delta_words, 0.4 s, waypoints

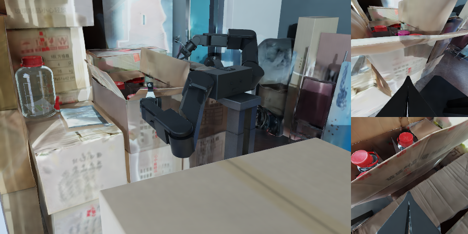R 15 329 1967, -68 73 3, 4 0 100, 0. L -114 471 1455, 1 34 94, 100 -2 -1, 0. Camera 1343, 0 34 94, 100 0 0

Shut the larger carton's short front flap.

R right 0 L left 9 up 116 away 70 tipnear 7 ccw 5
